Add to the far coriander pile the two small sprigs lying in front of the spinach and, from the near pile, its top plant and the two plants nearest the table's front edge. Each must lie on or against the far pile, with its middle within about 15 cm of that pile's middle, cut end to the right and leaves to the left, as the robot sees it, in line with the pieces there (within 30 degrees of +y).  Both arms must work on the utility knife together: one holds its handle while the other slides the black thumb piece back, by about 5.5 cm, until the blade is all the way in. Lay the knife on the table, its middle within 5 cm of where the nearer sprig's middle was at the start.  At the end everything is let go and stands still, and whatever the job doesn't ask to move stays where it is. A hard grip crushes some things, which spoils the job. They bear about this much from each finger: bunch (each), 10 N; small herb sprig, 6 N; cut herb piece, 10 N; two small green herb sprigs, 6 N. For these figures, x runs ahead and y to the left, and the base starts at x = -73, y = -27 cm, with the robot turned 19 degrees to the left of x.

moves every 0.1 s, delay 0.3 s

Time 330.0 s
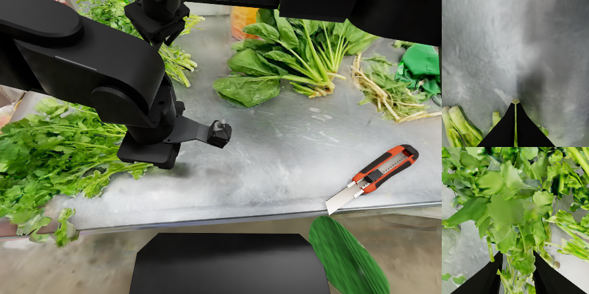C560 R464569353471593522563501578033e549510312 L476580289500600500486500401001e405498297

R496467499 L500501503
R496476500 L500501503
R498479500 L500501503
R498480500 L500501503
R497481500 L500501503
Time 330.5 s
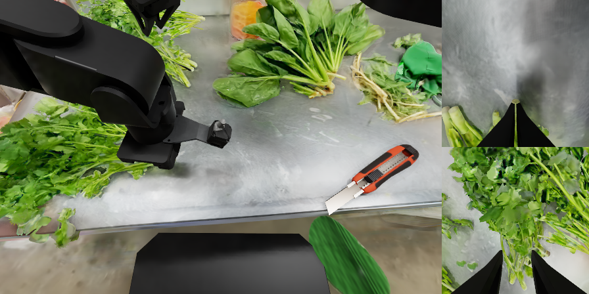C560 R464558353471593522563501578033e549505312 L476580289500600500486500401001e405498297

R497483500 L500501503
R497484499 L500501503
R497484499 L500501503
R497484499e497484496 L500501503
R497485500e497483496 L500501503
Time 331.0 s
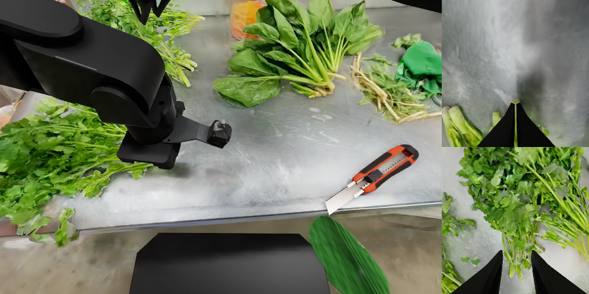C560 R464553354471593523563500578033e549502311 L476580289500600500486500401001e405498297

R499488503503500499500 L500501503
R498494501 L500501503
R498498499 L500501503
R497497498 L500501503
R497497498 L500501503
